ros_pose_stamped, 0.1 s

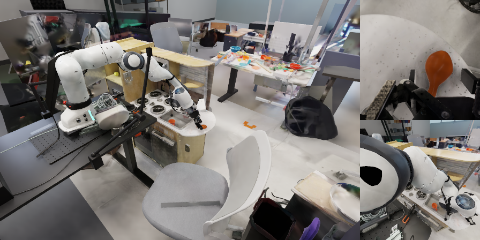R 617 -455 26, 36 -35 -87, -74 -67 -4, 75. Camera -317 -1081 903, 60 54 -60, 67 -74 1
pose: {position: {x: 0.6174, y: -0.4555, z: 0.0261}, orientation: {x: 0.881, y: -0.397, z: 0.242, w: 0.088}}
gripper: {position: 0.0754}

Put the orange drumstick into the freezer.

pose: {position: {x: 0.6228, y: -0.4648, z: 0.0193}, orientation: {x: 0.878, y: -0.394, z: 0.257, w: 0.086}}
gripper: {position: 0.0759}
